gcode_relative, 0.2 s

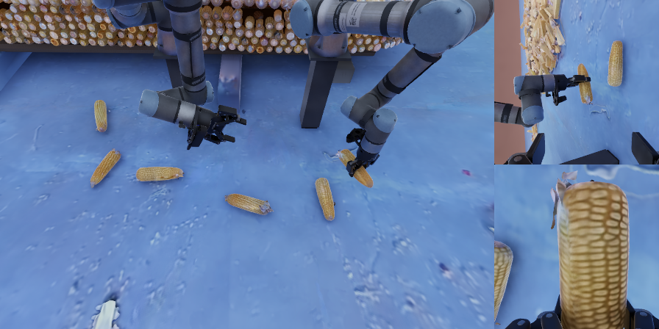R -376 -446 86, 0 -1 -100, 41 -91 1, 56. L -414 41 359, 4 -90 -44, -2 44 -90, 88. Camera -1083 25 1047, 61 -1 -79, 0 -100 1

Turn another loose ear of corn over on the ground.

T1 G91 G1 X1.4 Y1.0 Z-21.7 A0.0 B0.0 C0.0 S15.6
